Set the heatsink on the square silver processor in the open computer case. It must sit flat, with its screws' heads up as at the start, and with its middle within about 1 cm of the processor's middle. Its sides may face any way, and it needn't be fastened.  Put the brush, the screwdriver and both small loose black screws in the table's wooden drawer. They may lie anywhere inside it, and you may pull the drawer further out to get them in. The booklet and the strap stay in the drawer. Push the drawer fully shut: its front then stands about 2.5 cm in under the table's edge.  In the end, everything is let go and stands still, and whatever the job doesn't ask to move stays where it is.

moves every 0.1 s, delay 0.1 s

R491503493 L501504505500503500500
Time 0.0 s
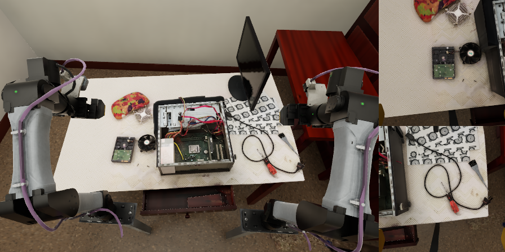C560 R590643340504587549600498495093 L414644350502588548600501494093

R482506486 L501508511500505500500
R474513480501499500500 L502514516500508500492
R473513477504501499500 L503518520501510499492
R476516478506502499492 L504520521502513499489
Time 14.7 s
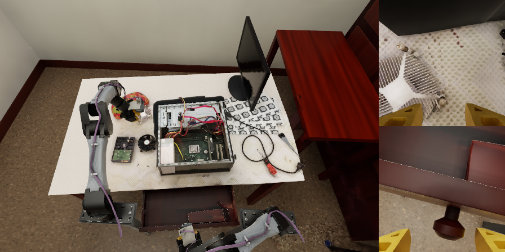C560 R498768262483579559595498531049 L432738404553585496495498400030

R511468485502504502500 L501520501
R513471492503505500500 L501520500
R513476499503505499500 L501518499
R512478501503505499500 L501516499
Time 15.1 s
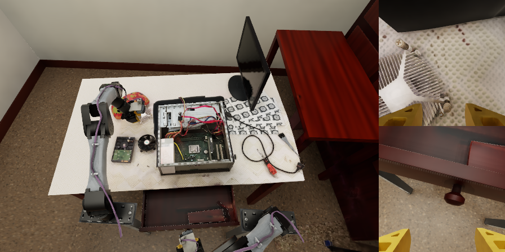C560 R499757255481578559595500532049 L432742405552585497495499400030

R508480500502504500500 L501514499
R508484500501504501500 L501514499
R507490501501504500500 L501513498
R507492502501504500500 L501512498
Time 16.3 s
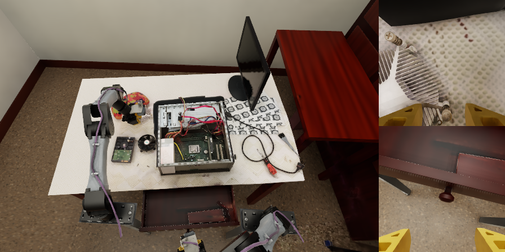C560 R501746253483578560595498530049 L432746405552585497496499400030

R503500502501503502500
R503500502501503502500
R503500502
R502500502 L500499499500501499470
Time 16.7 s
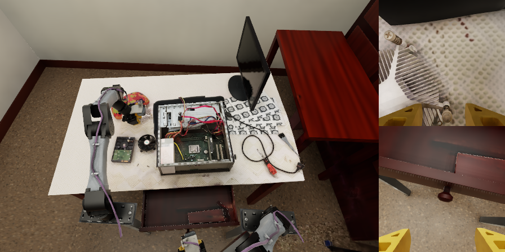C560 R501746253483578561596499529049 L432746405552585497497499400030

R502500503 L500499499500501499470
R501501502 L501499499500501499490
R501501502 L501499500500501499493
R501501502 L501499500500500499493
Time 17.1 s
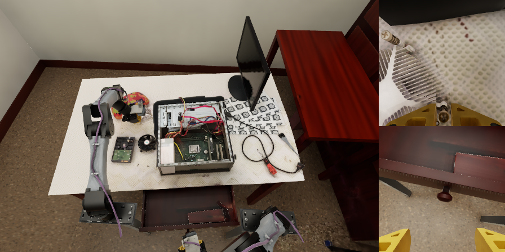C560 R501746253483577561596500527049 L432746405553585497496499400008

R501501502 L501499500500500499493
R501501502
R501501502
R501501502
R501501502
R501501502
R501501501
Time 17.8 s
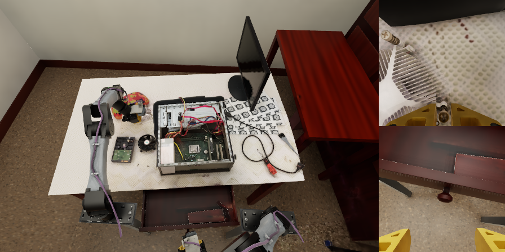C560 R501746253483577561596500527049 L432746405553585497497499400007

R502501501
R502501501
R501501501
hold
hold
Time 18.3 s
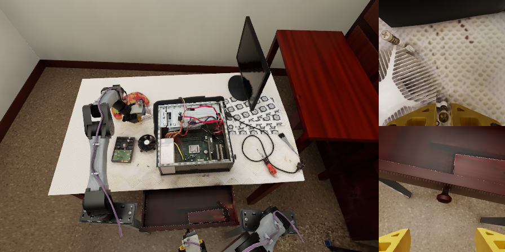C560 R501746253483577562596500528049 L433746405553585497497499400007

hold
R502492506498500499500 L497492495501500501493
R504483511497499498500 L494484490502500501493
R508478521495499498500 L490474482504500501493
R506475525492499500500 L486462479505499502493
R506480528491500501500 L484450483509499502493
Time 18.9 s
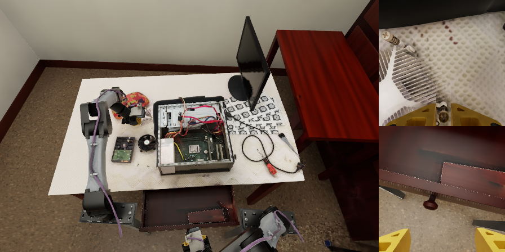C560 R506742259485577563596495529049 L432746398555584494495496400008

R506487526490499501500 L482441492515499503493
R500494514490498502500 L485443506518500504493
R499495513489498503500 L489439508520500504493
R498494514489498504500 L492440505521500504493
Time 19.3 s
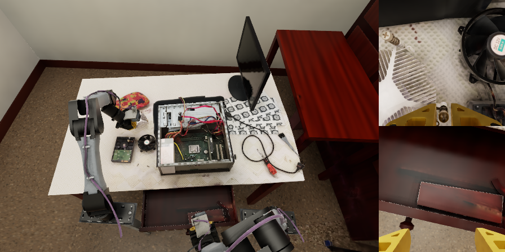C560 R513738270489579561596492528049 L429737389555583495497496400008

R497494512490498504500 L494448499517500503493
R496494514490498504500 L497446499518500503493
R496494514489497504500 L501444501520500502493
R497494514490498504500 L503448500519500502493
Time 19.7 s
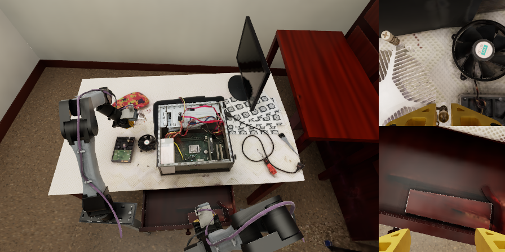C560 R517736277490581557596492528049 L429727385554584502498503400008

R497493515490497505505 L507444500520500501493
R497494515490496505505 L511442501521500501493
R498495514491497505500 L512447500519499501493
R498494515491496505500 L516446499519499501493
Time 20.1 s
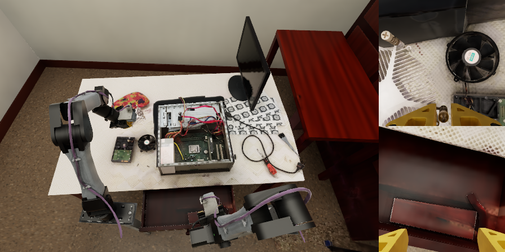C560 R522734285492584553596491528053 L430716380554584509498512401008

R499494516490496506500 L520446498520499500493
R497494513491496506500 L518453498518499500493
R500494515491496506500 L519452498518498500493
R501494518491494506500 L520452497518498500493
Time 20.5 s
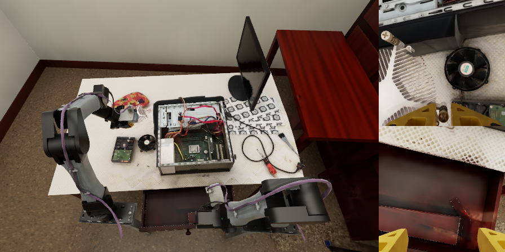C560 R528733292494587549596491528053 L435707375554583516497521402008

R509494523490495506500 L523454494518498500493
R510493524491494506500 L524455494518498500493
R509494522491492506500 L524460495517497500493
R509494522491491506500 L524465496517497500493
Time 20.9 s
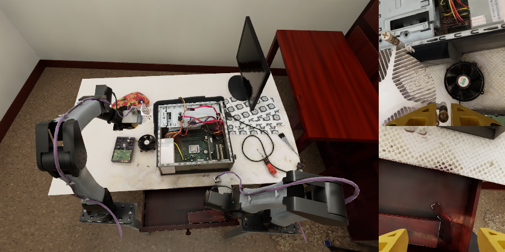C560 R538732300497591542596491526053 L443699369555581521497527404008

R511495522492490506500 L524470496516497500493
R512495522492490506500 L524473496516496501493
R515496520492489506500 L524475498516495501493
R516496520493488505500 L524477499516495501493
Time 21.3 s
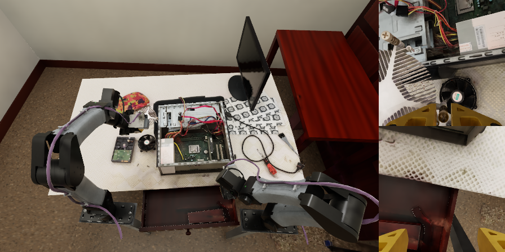C560 R548731308499594535597492524053 L452696362556580522496530405008

R517496519494487505500 L524479501516495501493
R518496520494487505500 L524481502515494501493
R518495522495487506500 L524484503515494501493
R517493526496487507500 L524485504515494500493
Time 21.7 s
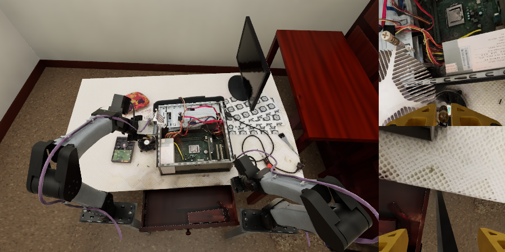C560 R561732312501597525596493525053 L461697355555581522494530405007

R516492530498487507500 L524485505516494499493
R517491534500488507500 L525485506516493499493
R520492534500488506500 L526485508516493498493
R522493534501489506500 L527484509516493497493
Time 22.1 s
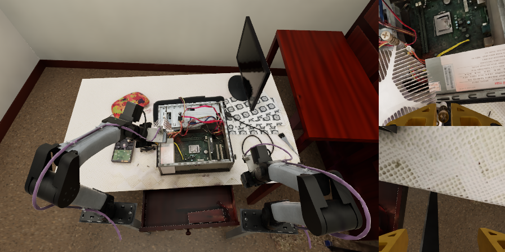C560 R572732316501599515596495528053 L469701349553583520492528404007

R525493535501490506500 L527484510516493497493
R527493535501490505500 L527485510516493496493
R528494535501491504500 L529485510516492496493
R529494535501491504500 L530487511515492495493
